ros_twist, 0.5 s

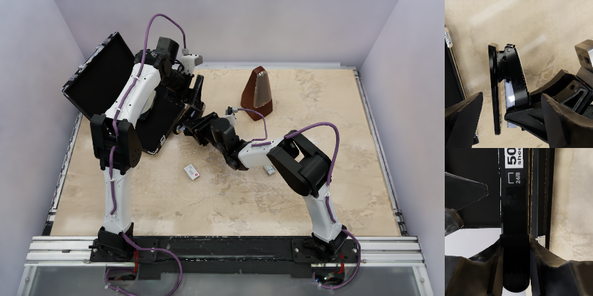R 399 124 97, 76 58 -29, -16 -26 -95, 25. L 453 117 144, 23 -46 -86, -47 -82 32, 72. Camera -157 6 955, 48 0 -88, 0 -100 0

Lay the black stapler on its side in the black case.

right_twist: {linear: {x: 0.000, y: 0.000, z: 0.000}, angular: {x: 0.00, y: 0.00, z: 0.00}}
right_gripper: {position: 0.000}
left_twist: {linear: {x: -0.006, y: -0.013, z: -0.051}, angular: {x: 0.02, y: -0.01, z: 0.00}}
left_gripper: {position: 0.072}
